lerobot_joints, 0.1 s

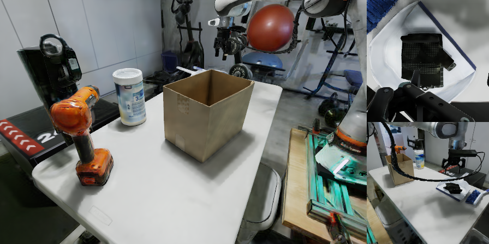R joints -9 31 -23 -78 13 107 -81, 636 -305 173, -1 1 -100, -74 67 2, 88. Camera 298 749 439, 39 -73 -56, -87 -49 3
{"j1.pos": -8.6, "j2.pos": 31.5, "j3.pos": -23.2, "j4.pos": -78.0, "j5.pos": 13.3, "j6.pos": 106.9, "j7.pos": -81.2, "grip.pos": 100}

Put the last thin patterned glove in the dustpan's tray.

{"j1.pos": -8.6, "j2.pos": 31.4, "j3.pos": -23.0, "j4.pos": -78.2, "j5.pos": 13.4, "j6.pos": 107.7, "j7.pos": -81.1, "grip.pos": 100}
